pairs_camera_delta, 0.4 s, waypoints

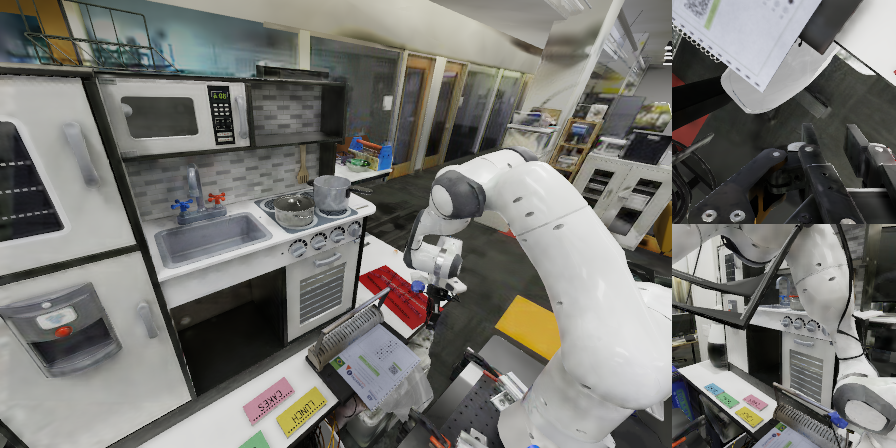R 352 380 1021, -17 96 21, 21 -18 96, 27. Camera 907, 6 -87 -48

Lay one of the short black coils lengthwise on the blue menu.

position x=+26 y=-79 z=+142 rotation rx=+10.4 ry=-29.4 rz=-6.4 grip=+1
